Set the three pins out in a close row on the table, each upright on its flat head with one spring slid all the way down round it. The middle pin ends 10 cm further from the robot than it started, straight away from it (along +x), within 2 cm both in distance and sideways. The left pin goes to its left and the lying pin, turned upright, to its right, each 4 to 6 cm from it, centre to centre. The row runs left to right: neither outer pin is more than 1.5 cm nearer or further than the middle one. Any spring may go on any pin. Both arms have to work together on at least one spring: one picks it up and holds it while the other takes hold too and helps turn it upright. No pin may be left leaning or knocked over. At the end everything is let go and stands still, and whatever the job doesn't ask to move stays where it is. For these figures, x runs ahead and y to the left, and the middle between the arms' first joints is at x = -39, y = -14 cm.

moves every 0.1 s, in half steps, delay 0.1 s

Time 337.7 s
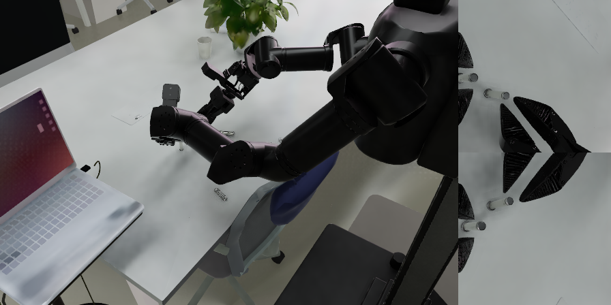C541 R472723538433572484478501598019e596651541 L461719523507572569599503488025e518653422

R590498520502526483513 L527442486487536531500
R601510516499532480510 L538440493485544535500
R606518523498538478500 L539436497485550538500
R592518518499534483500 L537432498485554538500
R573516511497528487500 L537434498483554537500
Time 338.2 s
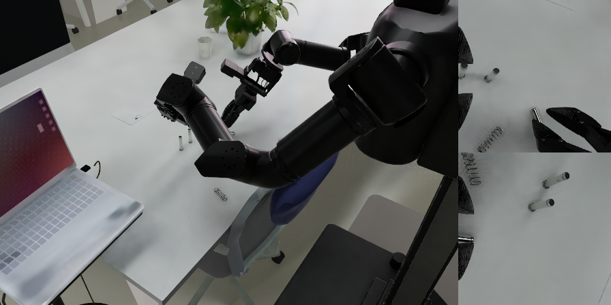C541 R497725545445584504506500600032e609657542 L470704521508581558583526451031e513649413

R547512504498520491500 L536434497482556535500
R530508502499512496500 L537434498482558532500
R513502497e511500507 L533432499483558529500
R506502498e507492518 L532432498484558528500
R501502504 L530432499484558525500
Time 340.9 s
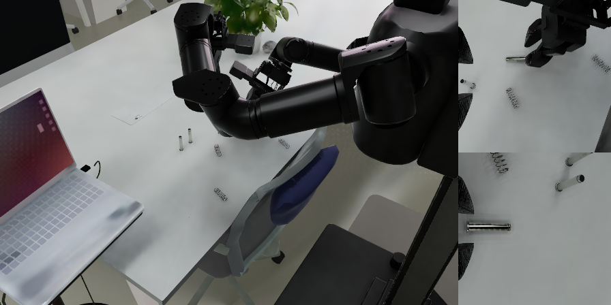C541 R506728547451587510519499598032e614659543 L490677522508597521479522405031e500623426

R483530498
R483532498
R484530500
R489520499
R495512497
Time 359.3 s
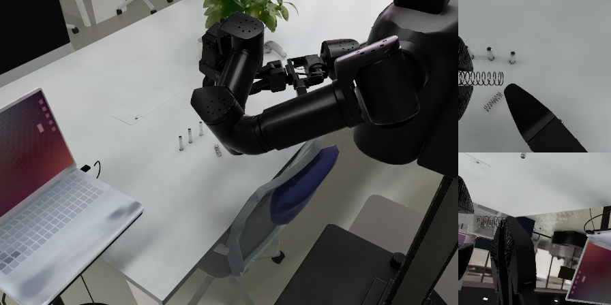C541 R501673529402517491485403479032e644644563 L490680521494594534582524448014e504633424

L498488510
L497490505
L497490505
L498490507
L498490507
L498494504
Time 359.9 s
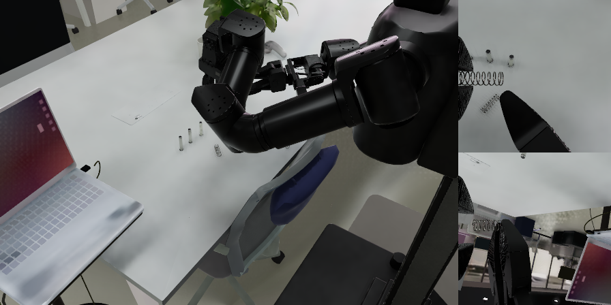C541 R501673529402517491485403479032e644644563 L490679522493593535583525450014e504633425

hold
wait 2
R496502498
R490504498
R476506496
R466508496
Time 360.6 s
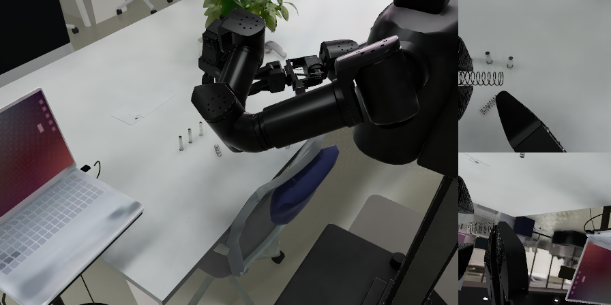C541 R499674528402517491485403479032e643645562 L490678522493593535583525450014e504633425

R465508498
R468508498
R477504498
R486502499
R493502501503500500468
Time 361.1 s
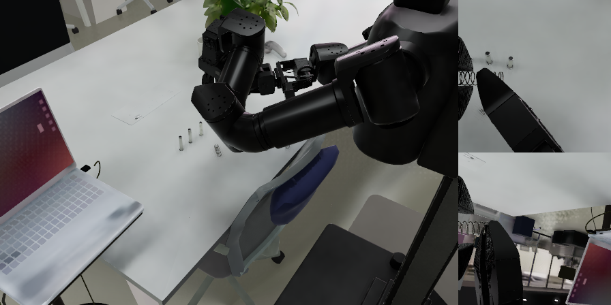C541 R492675527402517491485403479032e637648561 L490678522493593535583525450014e504633425

R498502501502500499468
R500502500500500500477
R500500500500500500488
R500500500500500500488
R500500500500500500488
R500500500503500497490 L502500499503500497490
R500500500506500495490 L502502499508500494490
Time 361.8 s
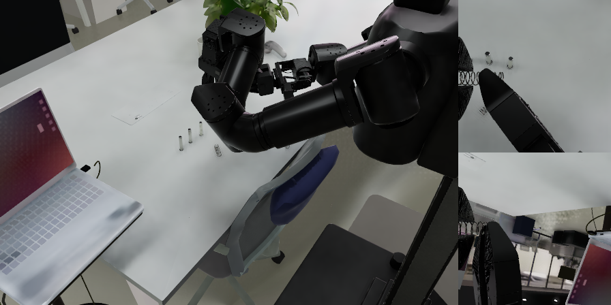C541 R492675527402517491485404478013e636648561 L490678522493593536583525450014e505634424

R500500500516500487490 L503504500516500487490
R500500500523500484490 L504504502523500484490
R499496498527500483490 L503502500528500480490
R500498497528500480490 L504504499528500477490
R499498496528500480490 L503502500529498479490
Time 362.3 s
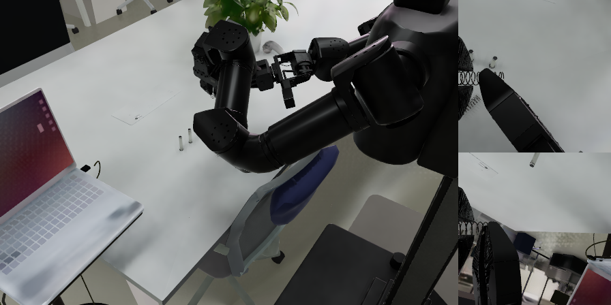C541 R492675528405531496473412462013e633645563 L490679523504586551586523454014e509643416

R499498496528500480490 L503502500529498479490
R499498496528498480490 L504502499529500479490
R499498496528498480490 L503502500529500479490
R499498496529500482490 L504502502529500479490
R499500496529500482490 L504502502528498477490
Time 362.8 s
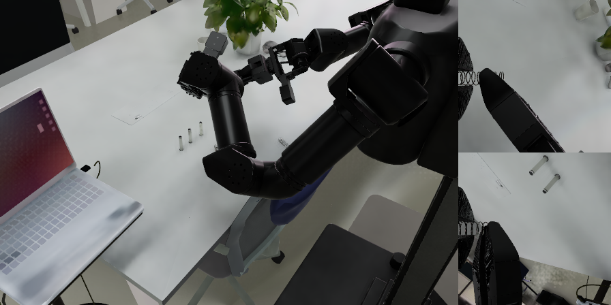C541 R492675527412547506459430442013e624640565 L491679524518568571589519459014e518654407

R498500494528498480490 L504502502528498477490
R496500495528498480490 L503500503529500479490
R496498495528498480490 L503500503529500479490
R498500494529500479490 L504500502529500479490
R498500494529500479490e449490485 L504500502529500479490
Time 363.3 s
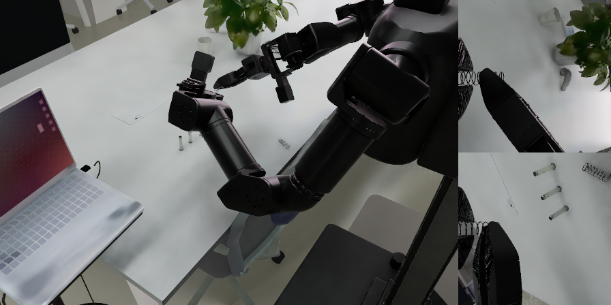C541 R491674527422559520448456427013e613636564 L491680525528544585592512463014e527661404

R498502494528498480490e451490483 L504500502529498479490e540526514
R497500497526498481490 L504498505529498479490e536522520
R497500497528500480490 L504498505531500478490
R496500495526500481490 L503498503529500479490
R498502494526498481490 L503498503528500480490
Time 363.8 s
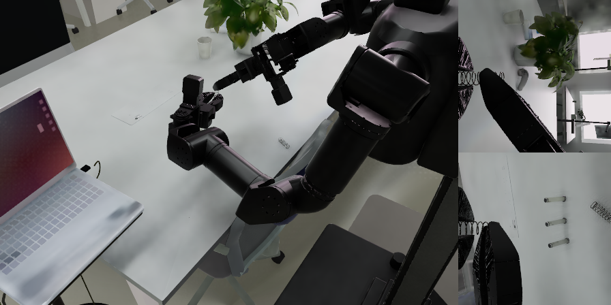C541 R491674527433565536443485419013e600632561 L492680526533515593594504466014e535666407

R499502496518498488490 L504496502519500485490
R497502497512500493490 L501496502511500491490e497498503
R499500498505500496490 L501496502507500497514e489496493
L501498502503500500511
L501498502500500500509
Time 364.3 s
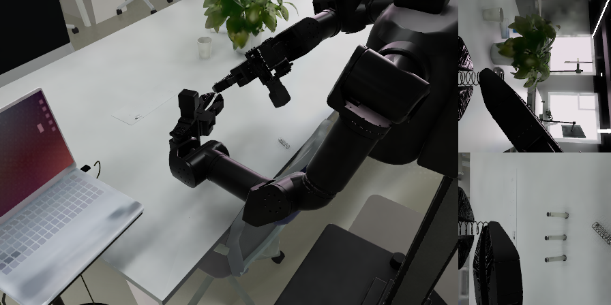C541 R491674526438566543443500418013e593629557 L493680526534500594594500466018e536667410

hold
hold
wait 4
R500500500501500502508 L498500491
L496500485
L489504468
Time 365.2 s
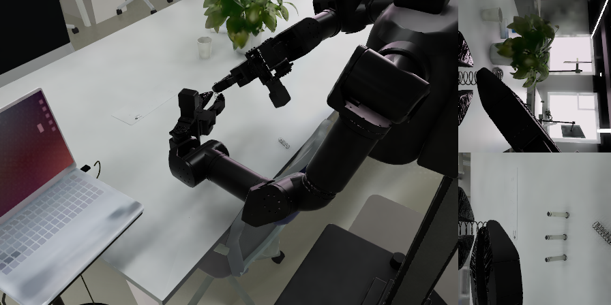C541 R491674526438565543443500418014e593629557 L492679525534500594594500466024e536666409

R502502499499500498508 L485504456
R494510502 L472514446490492500508
R487516506500498500500 L465522444481484502508
R473538511500494500500 L457544447471474505506
R463558515502492499500 L454562455464468506500
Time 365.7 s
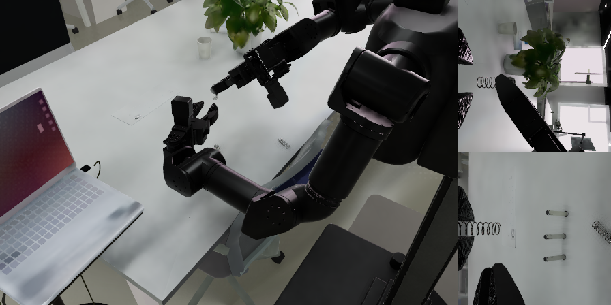C541 R489677527437566542444499417015e592630557 L485682514525509596597498475030e536666400

R449584526502490499500 L460588463463468505500
R439598529502486499500 L462604469465470505500
R441606535502488499500 L473608476471474503500
R441602532502488499500 L479602481476478502500
R456586525500492497500 L490574490484486500500
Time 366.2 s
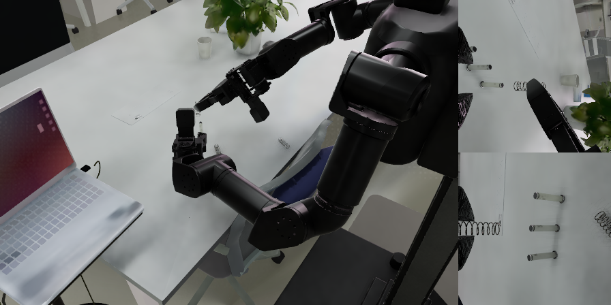C541 R474698533432565534454499411015e590633553 L473705506497538592600500504031e541666391

R466566522502494499500 L498548494492492499500
R478542510 L499522498
R492526506 L504510499
R496510498 L503504500
R499504498 L503502500
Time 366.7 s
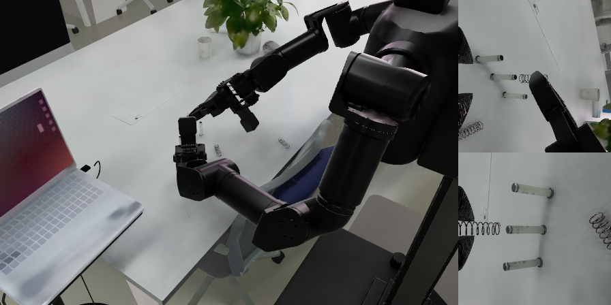C541 R467710537432565532457500410015e586635547 L471714504492544590600500509031e542667392

L503504500
L503502500
L503502500
hold
R499504498
R497504500
R499506498
R499506498
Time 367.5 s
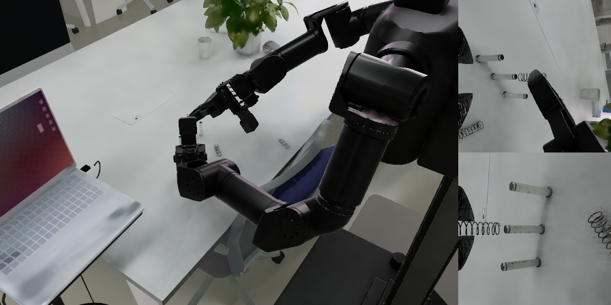C541 R467711537431565532458500409015e585636546 L472714504492544590600500509031e542667392

R500508497
R500508500
R500506500
hold
hold
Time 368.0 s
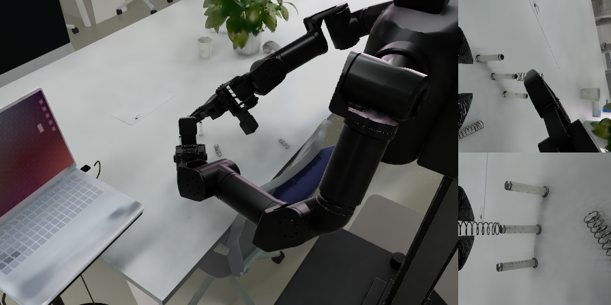C541 R467713537431565532458500409015e585636545 L472714504492544590600500509031e542667392

hold
R500502500
R502504499
R502508499
R500510500
R500508500
R500506500
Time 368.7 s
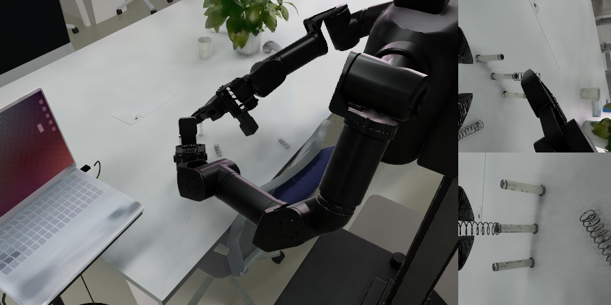C541 R467714537431565532458500409015e585637545 L472714504492544590600500509031e542667392

R499504498
hold
hold
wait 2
R500506500
R500510500
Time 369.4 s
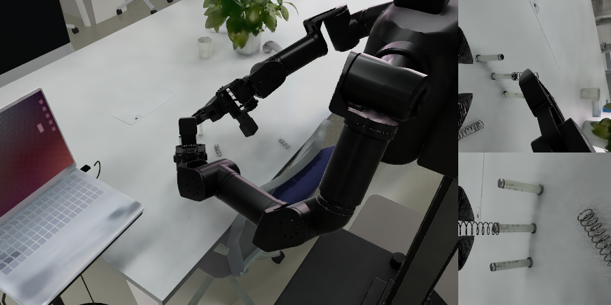C541 R467715537431565532458500409015e585637544 L472714504492544590600500509031e542667392

R503522500
R500532500503500500500
R503540500
R503542497
R503536500
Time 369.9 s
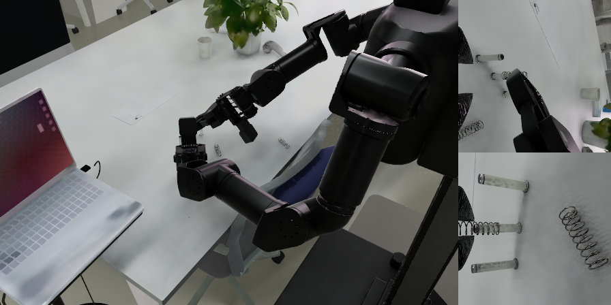C541 R467722536431565533458501409015e584640541 L472714504492544590600500509031e542667392

R503530500503500500500
R501518502
R503512500
R500504500500500500514
R500502500500500500509
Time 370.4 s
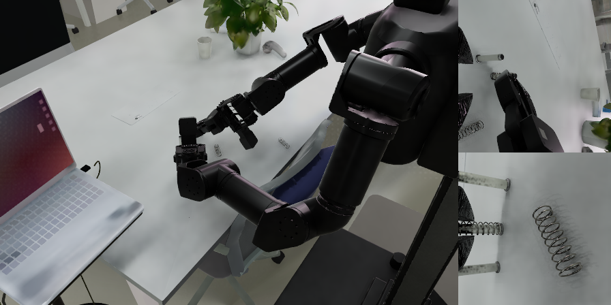C541 R467727537431564533458502409015e584642537 L472714504492544590600500509031e542667392

R500502500500500500506
hold
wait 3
R502496499
R506492498
R513480497 L511508507493498498500
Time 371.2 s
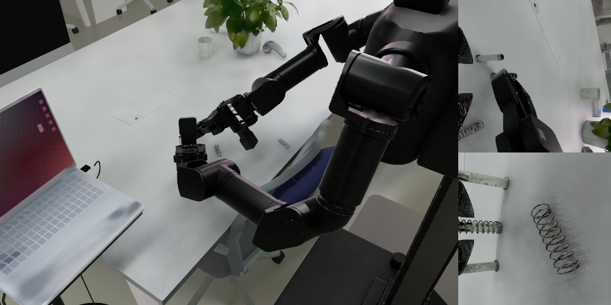C541 R467727536431564533458502409024e585642538 L472714504492544590600500509031e542667393

R517470496 L523514512486496499500
R514450499492500506500 L551524528472492497500
R512436506485498510500 L574538538458488493500
R501420527474496516509 L590532554458490493500
R492408535465494520509 L585528557458488496500
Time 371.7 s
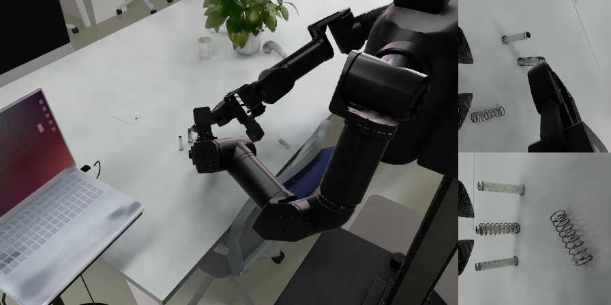C541 R471717535428564527460492409025e591640548 L482723508488566574598498518031e544669397

R482410558455494526507 L562518545471492495500
R475416564446492528500 L543504537485498497500
R475440574443492525500 L507502512491496502500
R477460573445490521500 L502498509
R482482566454492514500 L496496501e486494496
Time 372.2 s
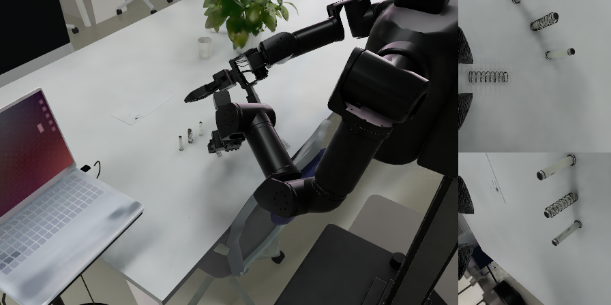C541 R466698546414550491476444421032e602635560 L494728515486580559597500524031e545670412

R482490561463496512500 L496498501e483494495
R485494535475496507500 L492496499
R490498526485498504500
R493494513494500502500
R498498507
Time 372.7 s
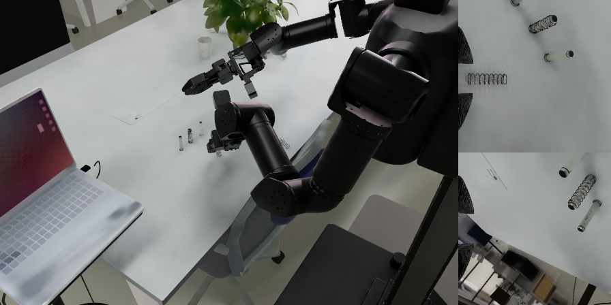C541 R463697556411539475484424437032e596634558 L494727515485580558597500524031e543670411

hold
hold
hold
hold
hold
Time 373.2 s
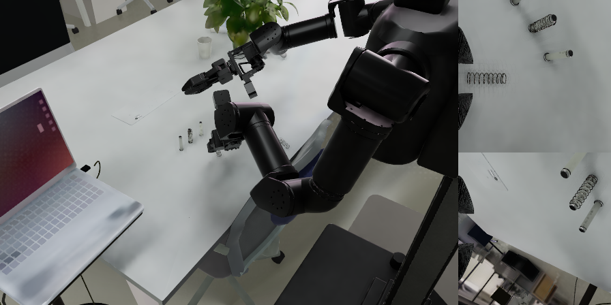C541 R463697556411539475484424437032e596633557 L494727515485580558597500524031e543670411

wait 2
L500506503
L498510507
L497522515
L498528523500502500500
L499532521e487494516
L496530521e486494514
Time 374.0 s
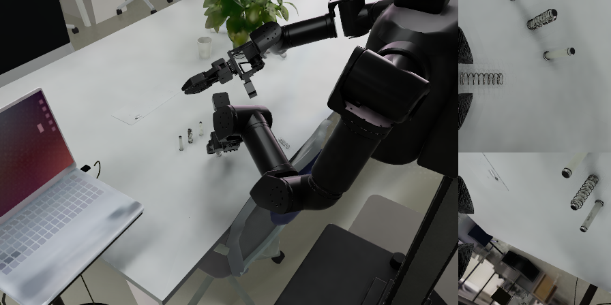C541 R463697556411539475484424437032e596633558 L493732519485580559597500524031e542669413

L494520512
L498512507
L501504507502500499469
L501502504502500499469
L501502502499500498478
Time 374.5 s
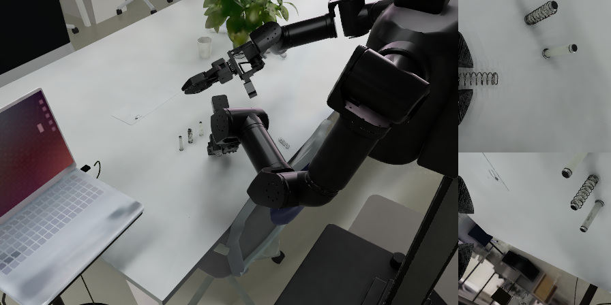C541 R463697556411539475484424437032e596633558 L492735521486580559597500523018e541669415

L502502499499500498487e490496498
L503502500500500500487e492496496
L499502498500500500487
hold
hold
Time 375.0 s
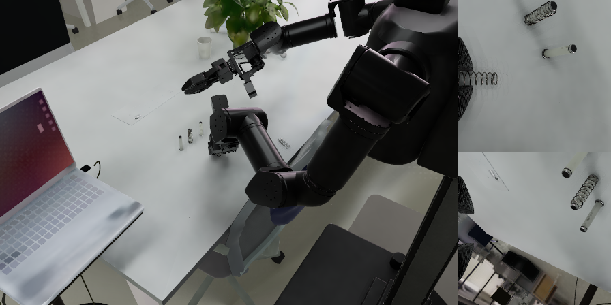C541 R463697556411539475484424437032e596633558 L492735521486580559597500524014e540668415

hold
hold
hold
L500496497498500501508
L500490497
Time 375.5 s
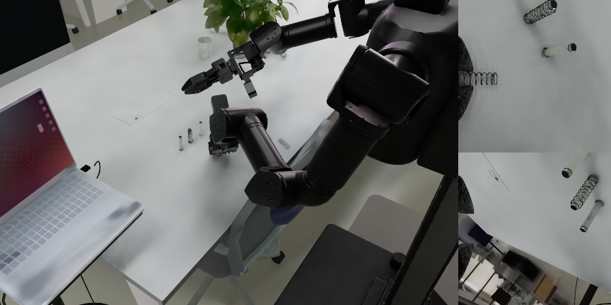C541 R463697556411539475484424437032e596633558 L493735521486580559597500524014e539668415

L496478501499504506500
L491468505499506508500
L487464506498514517500
L483464508496520524500
L479470506492526532500
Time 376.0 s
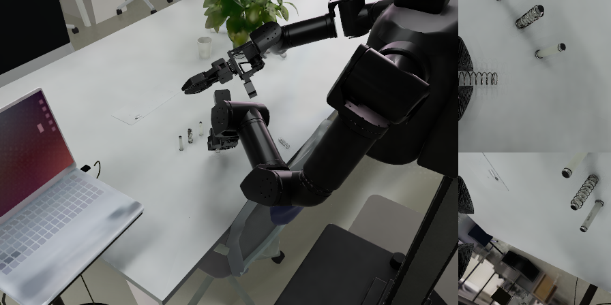C541 R463697556411539475484424437032e596633558 L491730521483580557598508517014e536666413

L479474509490532539500e448470483
L478480508487534541500e446466487
L477482506484534541500
L479482506485534538500
L479482509485534538500
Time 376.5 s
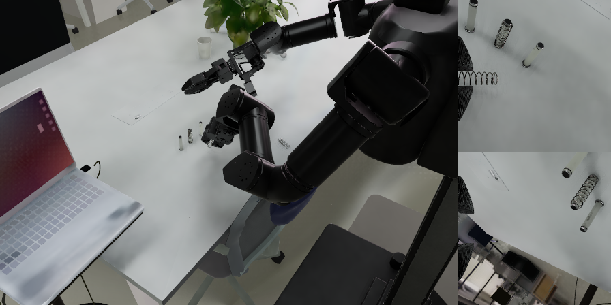C541 R463697556411539475484424437032e596633558 L485725522471579554590541488014e524659411

L478484508482532538500
L479484506480532539500
L479484506479534538500
L479484506478534536500
L475484504478532536500
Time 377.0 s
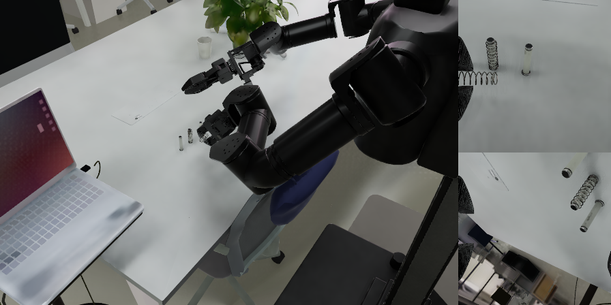C541 R463697556411539475484424437032e596633558 L479721523460576551564563456014e515650413

L478484505476530537500
L478486505475530536500
L481484508474530534500
L478484508472530535500
L479484509471530534500
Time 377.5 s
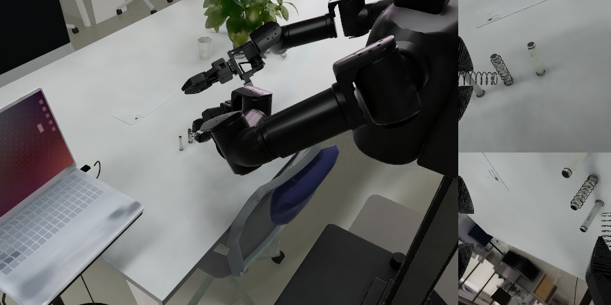C541 R463697556411539475484424437032e596633558 L472718523449573546528564429014e507640418

L478484508471530534500e485468523
L477482506471530534500e488470523
L478488505468528531500
L478484508467526532500
L476480509467526532500
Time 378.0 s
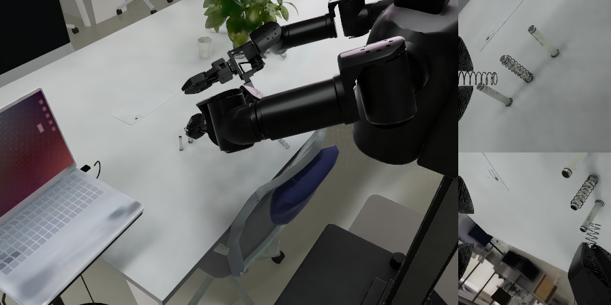C541 R463697556411539475484424437032e596633558 L466714524439568540490544411014e504632425

L478482508465526530500
L477484506465524530500
L478486508467524529500
L484492505474520521500
L485494504478514518500
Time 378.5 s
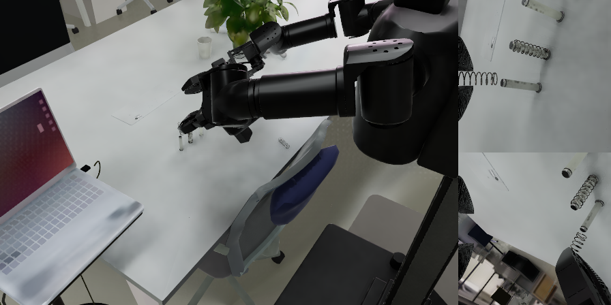C541 R463697556411539475484424437032e596633558 L461711525430562535463511408014e502623433

L494500505488508510500
L499502506494504505500e504508502
L501502504e502510496
L503504500
hold
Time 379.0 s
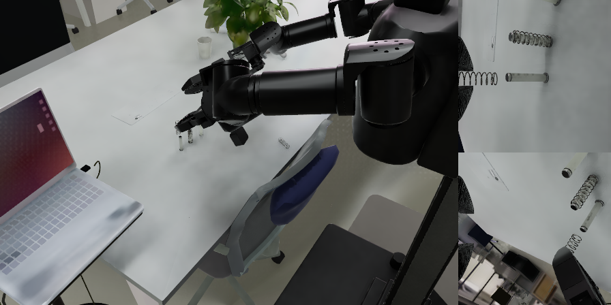C541 R463697556411539475484424437032e596633558 L459711526427560533458500409014e503622435

hold
L503502500
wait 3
L506502501
L507504499
L507508499
L504508502
L501508502
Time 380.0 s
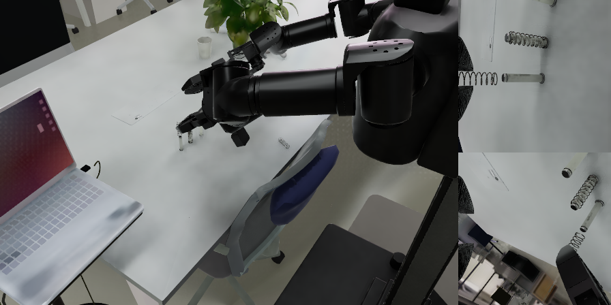C541 R463697556411539475484424437032e596633558 L460712526427560533458500409014e503623435

L501506502
L501504502
hold
hold
hold
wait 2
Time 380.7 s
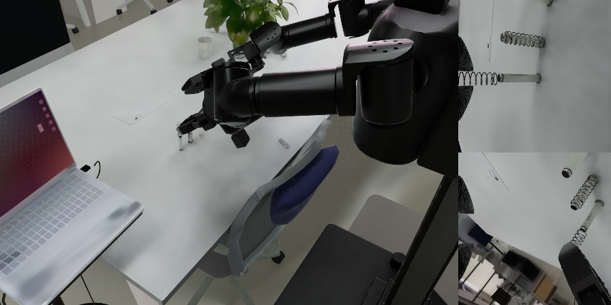C541 R463697556411539475484424437032e596633558 L460713526427560533458500409014e503624435

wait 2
L500502500
L500506500
L500510500
L500512500
L502508499
L502506499
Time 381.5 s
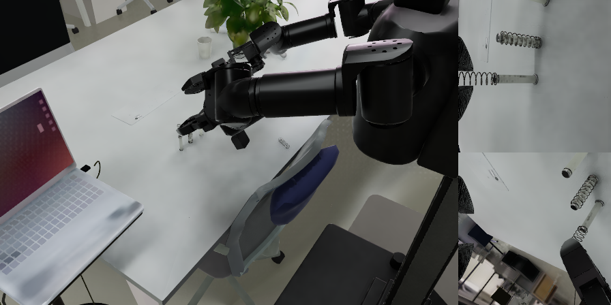C541 R463697556411539475484424437032e596633558 L460715526427560533458500409014e504625436

L500504500
hold
hold
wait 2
L500506500
L500510500
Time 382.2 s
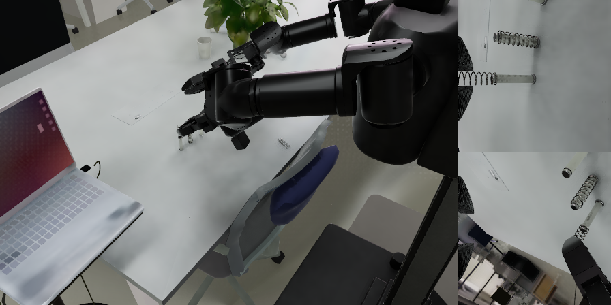C541 R463697556411539475484424437032e596633558 L460716526427560533458500409014e504626436

L502522499
L500532497
L500540497
L500542497
L502534499
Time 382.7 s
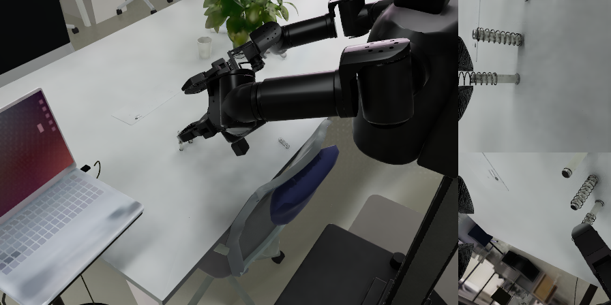C541 R463697556411539475484424437032e596633558 L460722526428560534458500409014e507630437

L500530497e515530496
L497518500e511524494
L497512497
L496502498503498500514
L500500500503500500509
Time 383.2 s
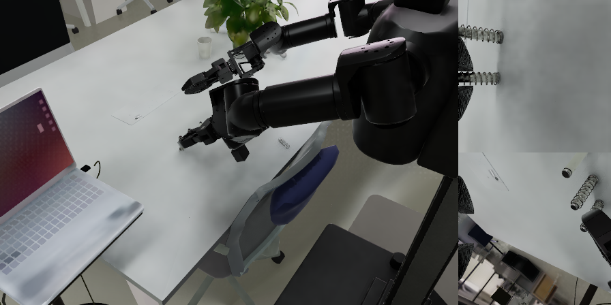C541 R463697556411539475484424437032e596633558 L460728526428560533458500409014e510635438

L500500500500500500507
hold
hold
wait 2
R513504497498498494500 L502494499
R526508494494498489500 L505490496
